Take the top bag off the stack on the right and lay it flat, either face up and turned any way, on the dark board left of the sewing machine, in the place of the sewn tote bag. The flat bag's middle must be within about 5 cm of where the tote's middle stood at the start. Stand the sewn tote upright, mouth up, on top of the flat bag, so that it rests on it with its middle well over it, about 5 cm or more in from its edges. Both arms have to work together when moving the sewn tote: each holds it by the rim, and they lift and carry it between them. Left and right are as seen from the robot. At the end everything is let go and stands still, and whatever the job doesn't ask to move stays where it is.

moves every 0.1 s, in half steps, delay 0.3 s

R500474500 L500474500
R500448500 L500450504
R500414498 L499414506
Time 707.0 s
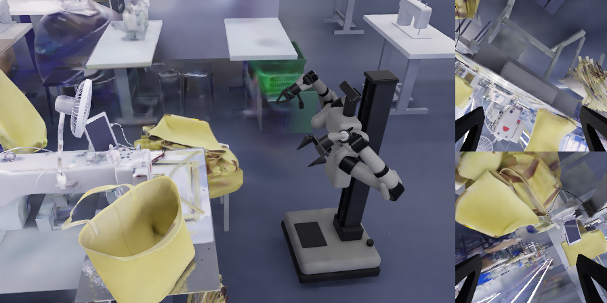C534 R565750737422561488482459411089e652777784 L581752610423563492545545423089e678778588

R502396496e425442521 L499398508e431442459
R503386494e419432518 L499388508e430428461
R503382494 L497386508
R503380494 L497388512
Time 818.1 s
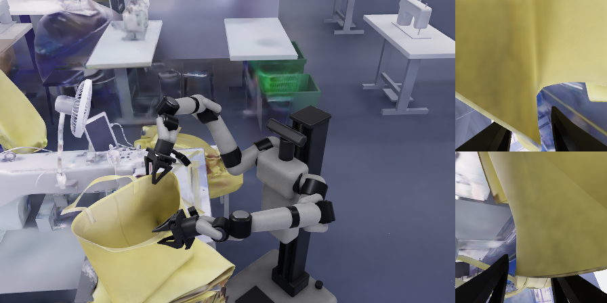C534 R436703506465579451560478423051e479691604 L446715457408539507535588468049e570712480

R493502502
L500496503
L499496502
R508482512 L521486500
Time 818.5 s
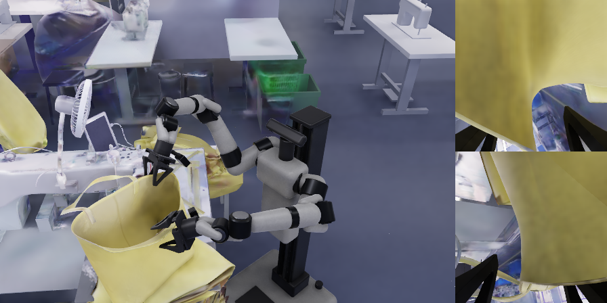C534 R435704507464580452559479422058e479691604 L446716458409540507536588468059e571712480

R516462524 L542478497
R527442531 L562470492
R531436532 L567460489
R537442537 L572464501
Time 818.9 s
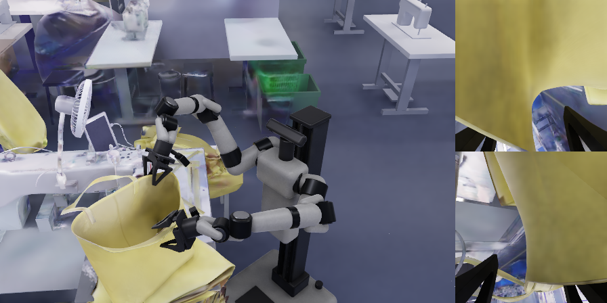C534 R436702509464581453557480421058e480690605 L449716459409541509536588468059e574712479

R544450540 L576470507
R552458544 L579474512
R556460545 L579476515
R544468535e507502541 L561480512
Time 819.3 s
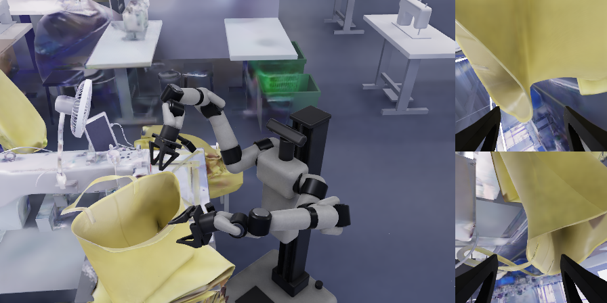C534 R443692516464581453558480421058e484686610 L462710459409540509536588467059e586714478

R532474524e505502528 L543482505
R517488511 L521490500
R505496504 L508494499
R502494501 L504494498
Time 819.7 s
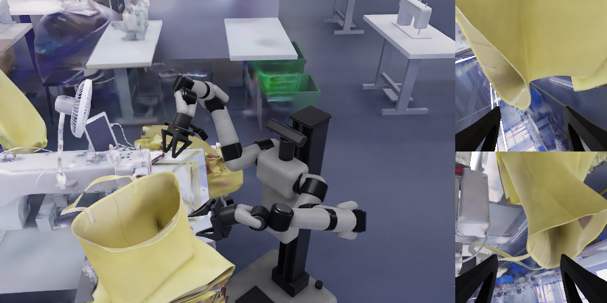C534 R452686523464580452559480421058e486686617 L474707462409540508535588467059e597718479

R502496501 L504496498
R503494500 L501496498
R503494500 L501496498
R503496500 L501496498
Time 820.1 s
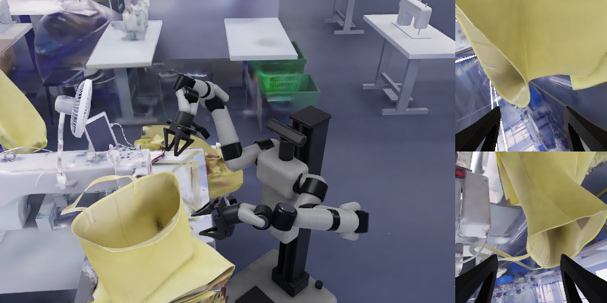C534 R452686524464580453558480421058e486686618 L475707463409540508535588467059e598719479

hold
hold
hold
hold
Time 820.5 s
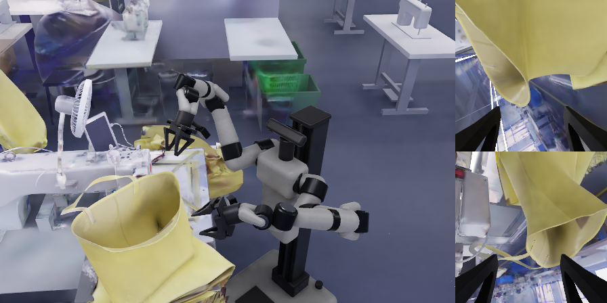C534 R452686524464580452558480421058e486686619 L476707462409540508535588467059e598719479

hold
hold
hold
hold
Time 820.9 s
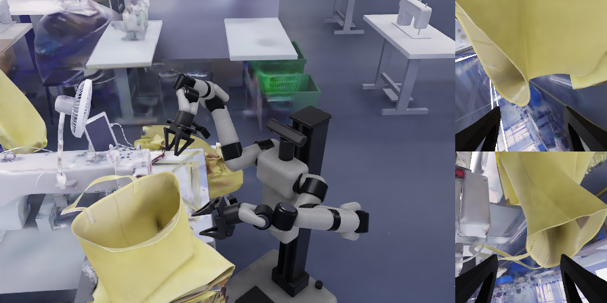C534 R452686524464580452558480421058e486686619 L476707462409540508535588467059e598719479

hold
hold
hold
hold
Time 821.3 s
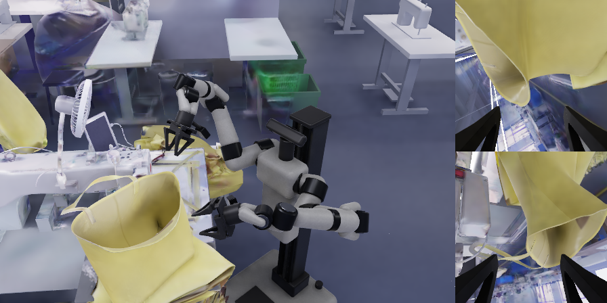C534 R452686524464580452558480421058e486686619 L476707462409540508535588467059e598719479

hold
hold
hold
hold
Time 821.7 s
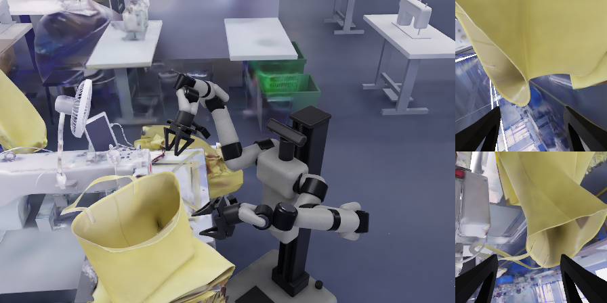C534 R452686524464580452558480421058e486686619 L476707462409540508535588467059e598719479

done
